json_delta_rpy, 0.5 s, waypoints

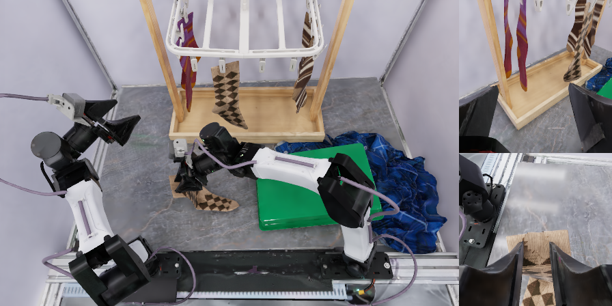R 190 200 190, -23 91 -34, 97 22 -7, 28. L 312 318 374, 78 -61 13, -61 -79 3, 84. Camera -172 9 960, 51 5 -86, 1 -100 -5

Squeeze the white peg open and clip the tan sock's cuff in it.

{"right": {"position": {"x": 11.4, "y": -19.6, "z": 99.9}, "rotation": {"roll": 16.3, "pitch": 0.7, "yaw": -4.1}, "grip": 0.00}, "left": {"position": {"x": 0.0, "y": -0.1, "z": 0.1}, "rotation": {"roll": 0.1, "pitch": -0.1, "yaw": 0.0}}}
